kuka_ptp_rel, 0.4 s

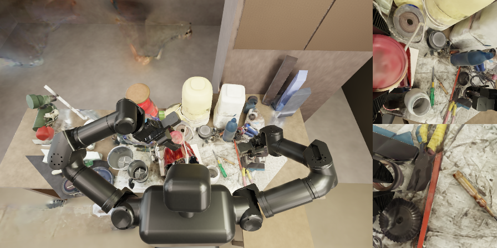R joints 27 -119 0 -118 -18 11 49, 358 -393 47, 0 0 -100, 95 31 0, 12. L joints 56 129 97 -119 141 74 23, 330 48 328, 21 -48 -85, -92 -39 -1, 77. Camera -88 2 1229, 49 0 -87, -1 -100 0

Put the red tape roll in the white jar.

R: PTP_REL {A1 -3.65, A2 -0.13, A3 1.61, A4 -0.78, A5 -0.57, A6 -0.48, A7 1.59}
R: GRIP(0.0)
L: GRIP(59.6)
